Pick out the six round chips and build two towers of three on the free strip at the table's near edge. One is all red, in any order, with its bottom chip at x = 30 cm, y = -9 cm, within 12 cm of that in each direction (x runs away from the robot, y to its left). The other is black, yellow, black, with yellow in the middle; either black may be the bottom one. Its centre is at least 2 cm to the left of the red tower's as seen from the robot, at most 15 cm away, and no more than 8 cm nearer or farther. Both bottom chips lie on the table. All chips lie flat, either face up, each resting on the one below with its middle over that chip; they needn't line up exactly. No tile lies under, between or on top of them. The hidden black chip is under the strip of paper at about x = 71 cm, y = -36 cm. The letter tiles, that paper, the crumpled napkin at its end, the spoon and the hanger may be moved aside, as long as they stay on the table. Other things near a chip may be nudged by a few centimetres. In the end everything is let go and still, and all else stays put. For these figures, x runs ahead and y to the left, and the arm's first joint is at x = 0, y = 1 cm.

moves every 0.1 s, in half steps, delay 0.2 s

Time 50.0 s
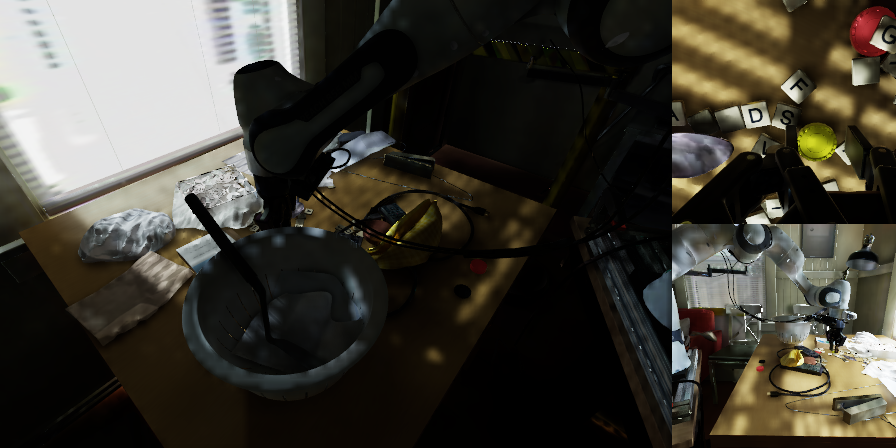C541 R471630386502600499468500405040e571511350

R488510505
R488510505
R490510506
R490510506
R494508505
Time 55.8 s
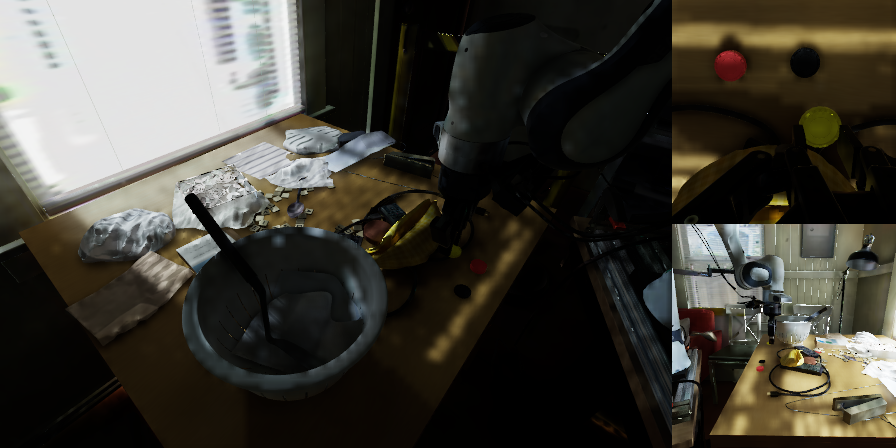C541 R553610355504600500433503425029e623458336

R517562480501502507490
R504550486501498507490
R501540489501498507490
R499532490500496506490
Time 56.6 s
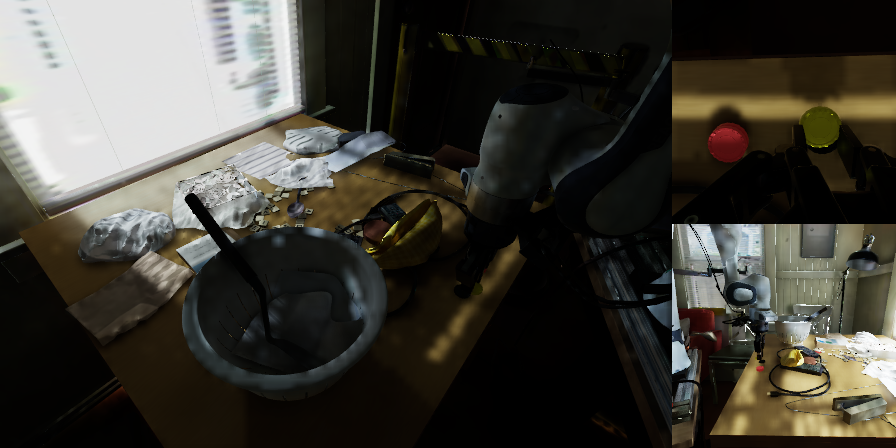C541 R563627350504600500432503427029e611462335

R488494502499498508490
R490492503501498507490
R488492502501498507490
R493494501
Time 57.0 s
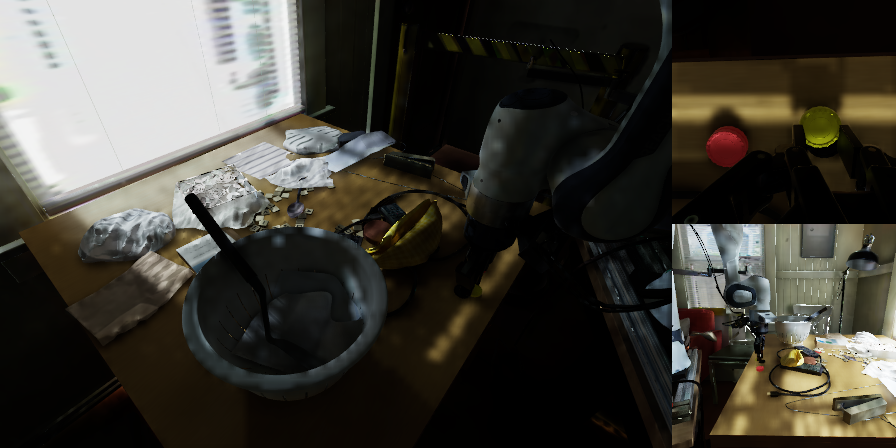C541 R563628350503600500432502427029e610463336

R497496500
R502496499
R504498499
R504498499
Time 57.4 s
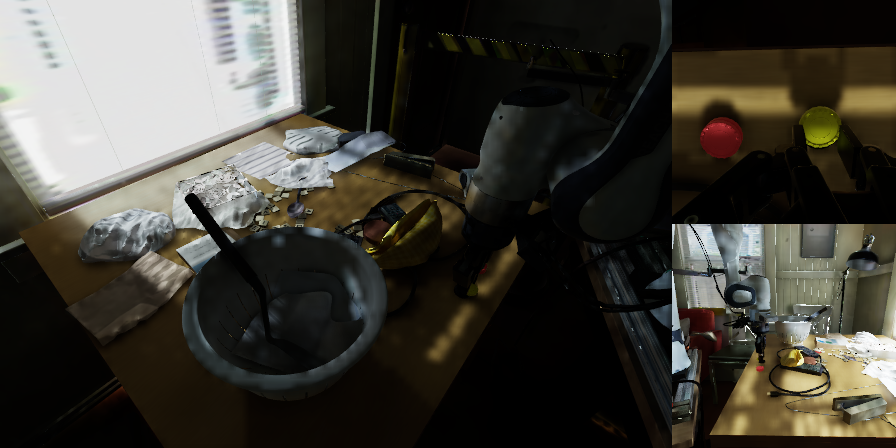C541 R561627350500600500432501427029e610463336

R504498499
R503496500
R502496499
R500496500
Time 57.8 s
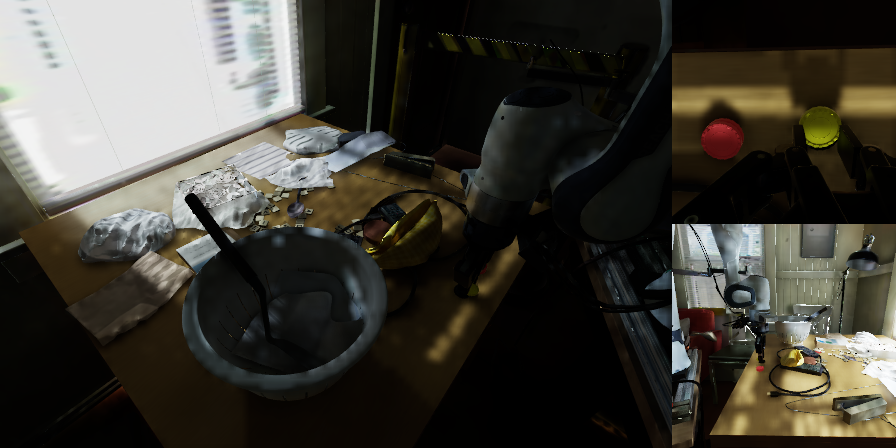C541 R561628350500600500432501426029e610463336

R500496500
hold
hold
hold
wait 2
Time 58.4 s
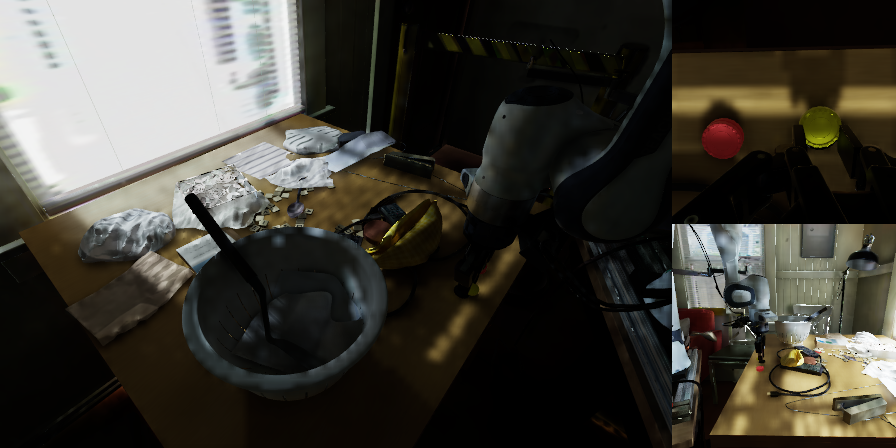C541 R561627350500600500432500426029e610463336

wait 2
R494502505
R488506510
R488506510
R488506508
R490506503
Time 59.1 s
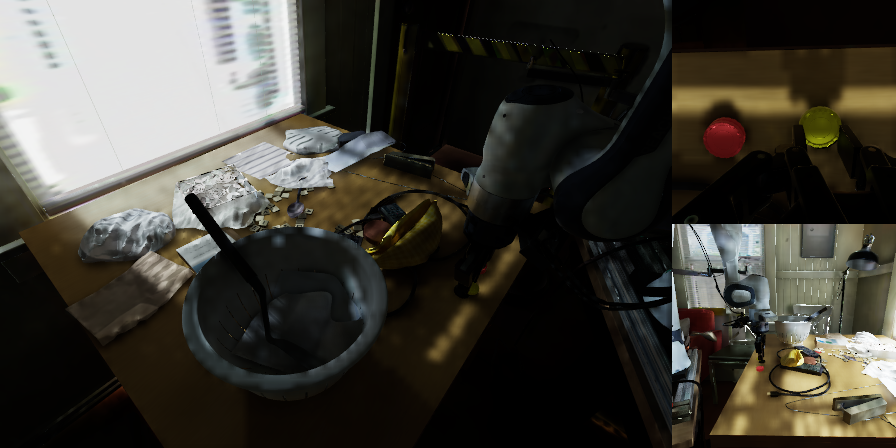C541 R561627351500600500432500427029e610463336

R491506502
R493508501
R496508501
R500508500
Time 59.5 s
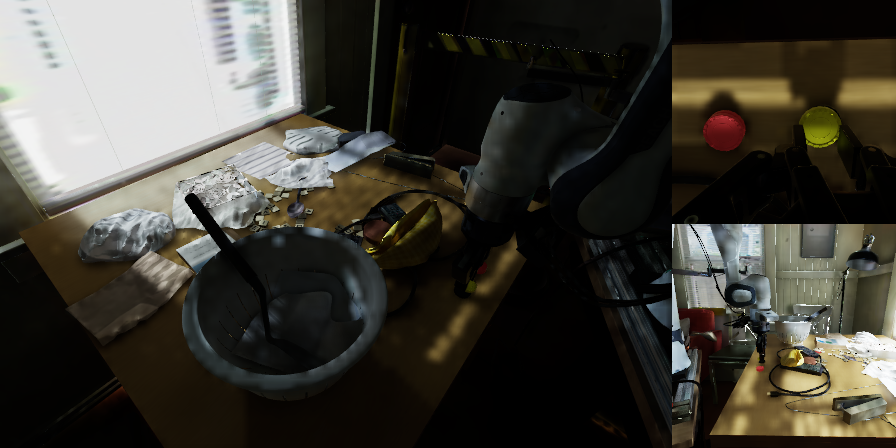C541 R560627352499600501432500427029e610463336

R500506500
hold
hold
hold
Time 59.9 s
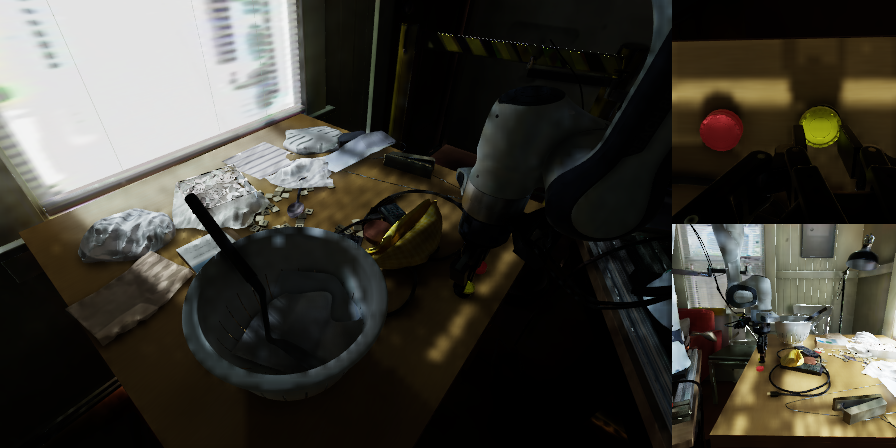C541 R560628352500600500432500426029e609463336

hold
hold
R502498499500500500514
R502498499500500500510
R500478500500500500510
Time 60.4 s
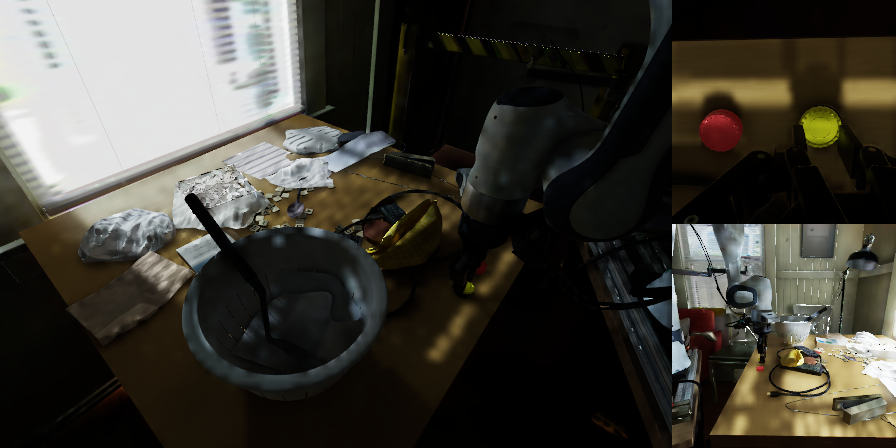C541 R560628352500600500432501426029e609464336

R500456500
R490424503500482500500
R481396503500466503500
R454370510500446503500
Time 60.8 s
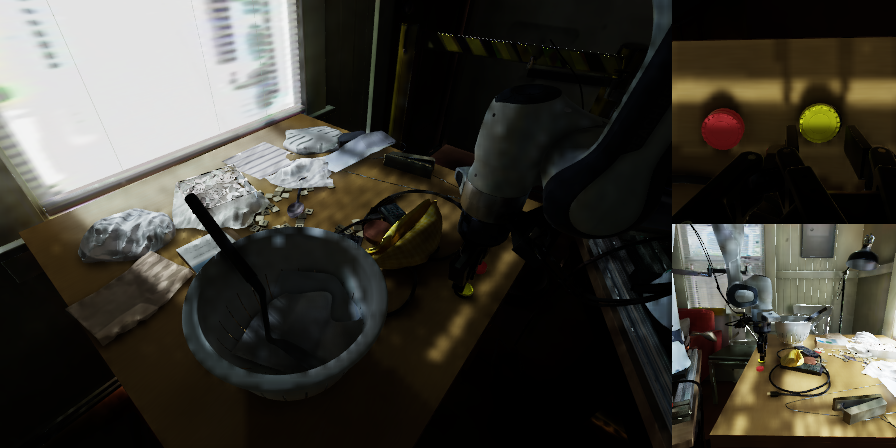C541 R560626352501600500433501426039e611463336

R432358518500430503500
R412388532500418503500
R400426540500412503500
R382476555501410502500
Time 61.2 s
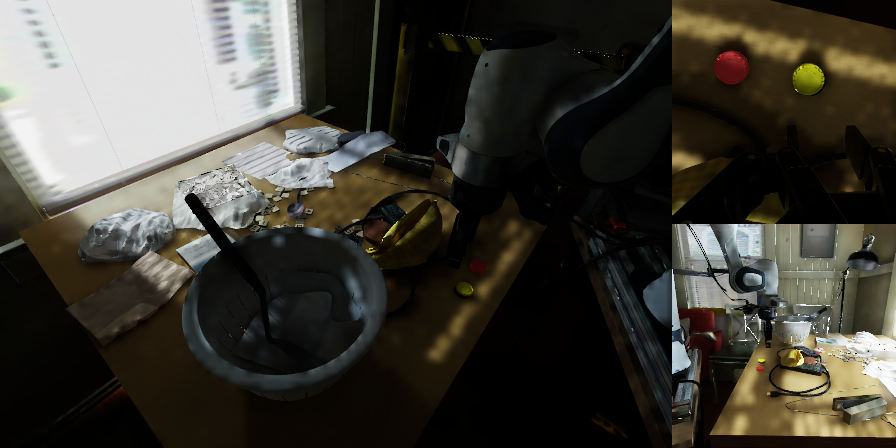C541 R552610354501600500456500410039e623458336

R364512562502410499500
R351534568502410496500
R344546572503410495500
R345548571503412495500
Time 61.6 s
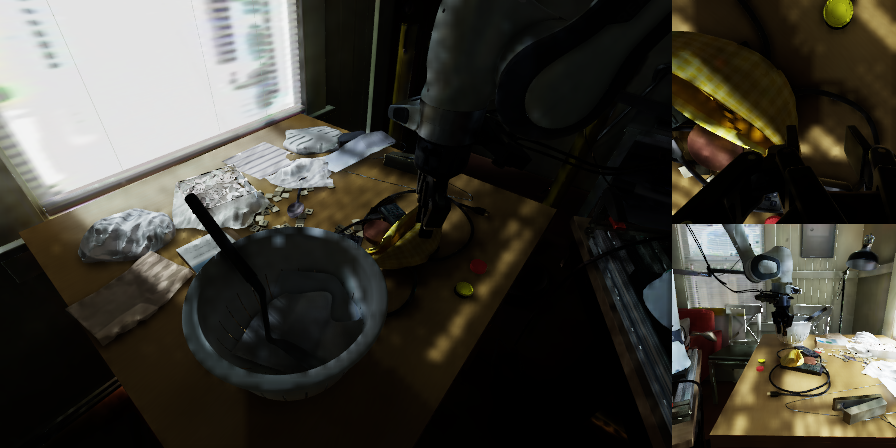C541 R536601361498600499500499400039e621459337

R348544565502414496500
R339542558500420497494
R328538554500422500494
R340560528500440500500
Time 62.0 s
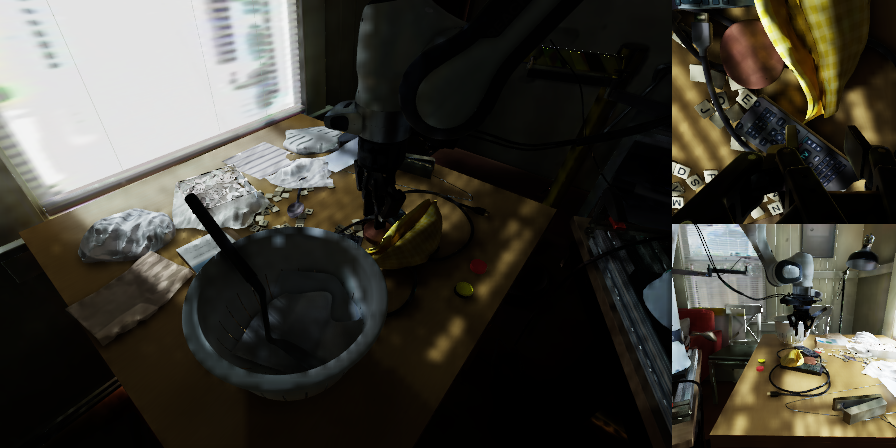C541 R516605371500600500544500410038e603467340

R355584505500458500500
R386598483502476499500
R411602473502488499500
R437582478502494499500
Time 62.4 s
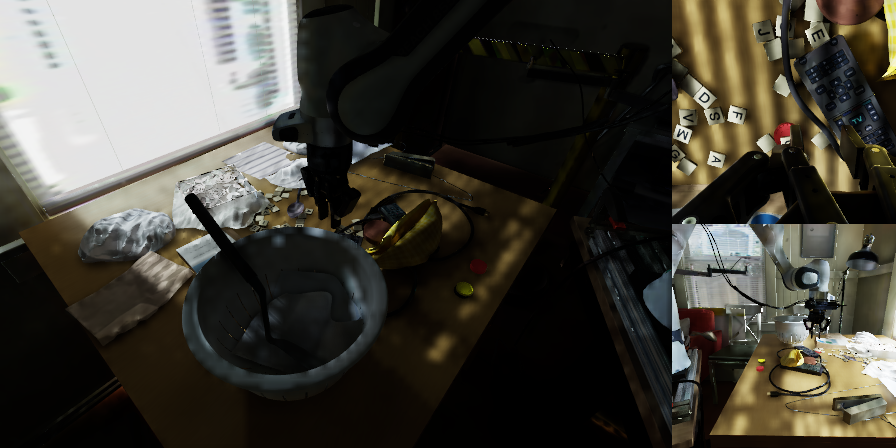C541 R496611374499600499568500427033e589479344

R451558486
R465532496
R475514498
R480504498
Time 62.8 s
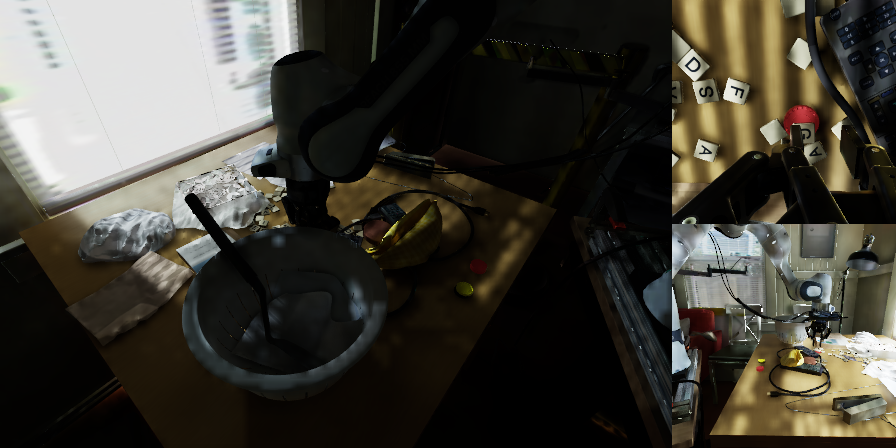C541 R488623371501600498571498430033e581489345

R486502499
R489504496
R492506496
R492506496
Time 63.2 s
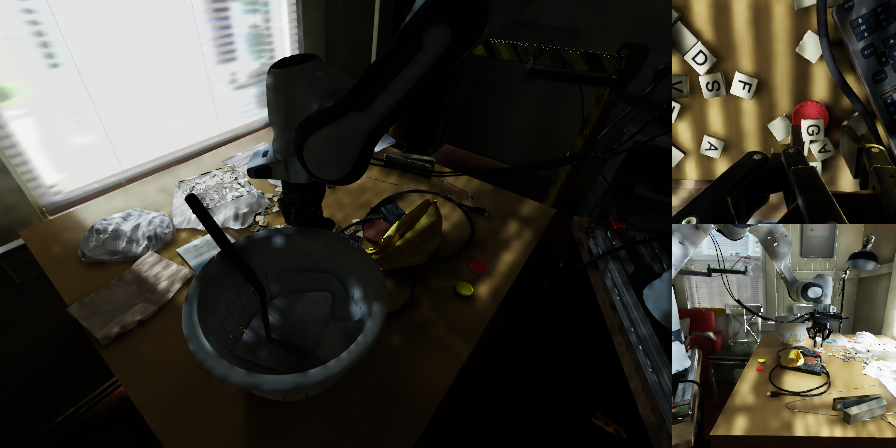C541 R486624371500600498571499430033e580491345

R494506500
R497504503
R498502507
R499500508
